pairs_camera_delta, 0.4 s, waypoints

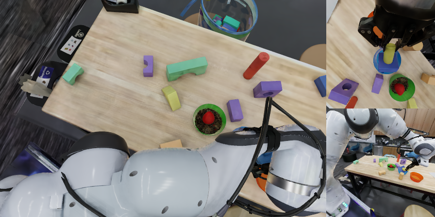R 307 157 781, -19 -7 98, -90 42 -14, 36. Camera 876, 0 -30 -95

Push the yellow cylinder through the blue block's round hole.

position x=-1 y=+1 z=-2 rotation rx=-0.7 ry=+0.9 rz=+0.5 grip=-36
